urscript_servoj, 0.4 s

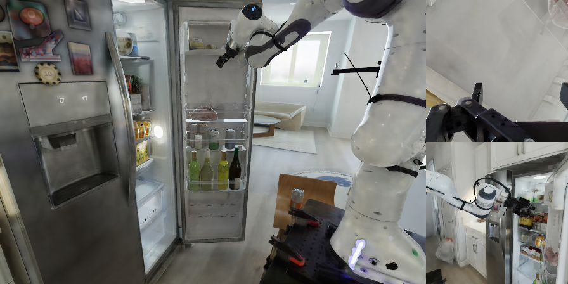R joints -20 1 -6 -106 -59 163 24, 679 -322 1410, 68 -60 -43, 31 76 -57, 88. Camera 73 629 1342, 55 -78 -30, -81 -58 2
servoj([-0.3465, 0.0251, -0.0963, -1.8447, -1.0377, 2.8473, 0.4203])
rq_move(0)

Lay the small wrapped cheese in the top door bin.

servoj([-0.3203, 0.1115, -0.0648, -1.5997, -0.7734, 2.7046, 0.5500])
rq_move(1)
